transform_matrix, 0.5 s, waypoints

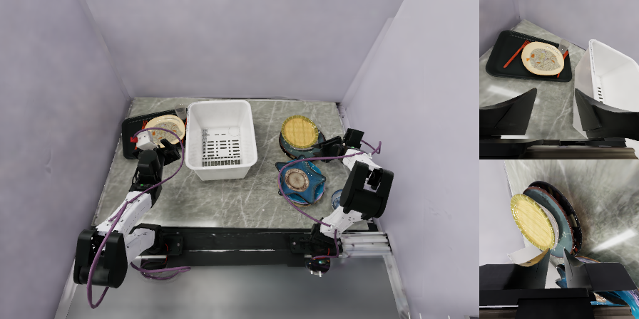R 392 -359 85, 67 16 -72, -66 -33 -68, 32. L 344 292 161, 96 10 -25, 19 -93 33, 86. Camera -174 17 959, 51 -3 -86, -1 -100 3
right matrix: 0.342 -0.657 0.672 0.392 -0.932 -0.325 0.158 -0.359 0.115 -0.680 -0.724 0.085; gripper: 0.032
left matrix: 0.200 0.186 0.962 0.344 0.363 -0.926 0.104 0.292 0.910 0.328 -0.252 0.161; gripper: 0.086

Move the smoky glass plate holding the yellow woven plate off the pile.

right matrix: 0.344 -0.632 0.694 0.403 -0.931 -0.325 0.166 -0.360 0.121 -0.703 -0.701 0.087; gripper: 0.031
left matrix: 0.199 0.186 0.962 0.344 0.363 -0.926 0.104 0.292 0.910 0.328 -0.252 0.161
